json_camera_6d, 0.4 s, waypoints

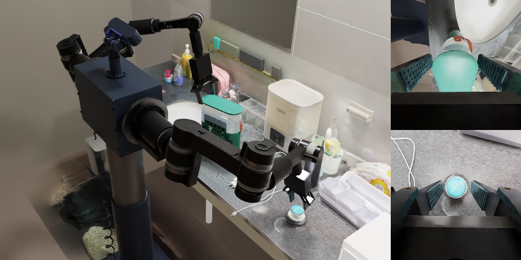R 404 284 1748, 21 66 72, 72 39 -57, 54. L 54 -136 2013, 19 89 42, 65 -43 62, 82. Camera 1310, 0 -83 -56
{"right": {"position": [0.404, 0.284, 1.748], "rotation": [0.660, -0.641, 0.392, 0.720, 0.393, -0.572], "gripper": 0.054}, "left": {"position": [0.054, -0.136, 2.013], "rotation": [-0.735, -0.154, 0.660, 0.651, -0.430, 0.625], "gripper": 0.082}}

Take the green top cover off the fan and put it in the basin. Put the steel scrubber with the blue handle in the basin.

{"right": {"position": [0.402, 0.308, 1.766], "rotation": [0.662, -0.640, 0.391, 0.719, 0.393, -0.573], "gripper": 0.070}, "left": {"position": [0.054, -0.136, 2.013], "rotation": [-0.735, -0.154, 0.660, 0.651, -0.431, 0.625], "gripper": 0.076}}
